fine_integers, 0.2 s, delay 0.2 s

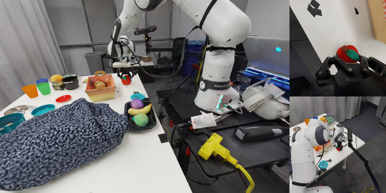R 379 -535 26, -1 0 -100, 94 -33 -1, 69. Camera 412 474 418, -16 -86 -48, -98 20 -3
37854,-53499,2618,-25652,-18114,129,6908

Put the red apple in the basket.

38934,-52589,11876,-25718,-18066,107,2816
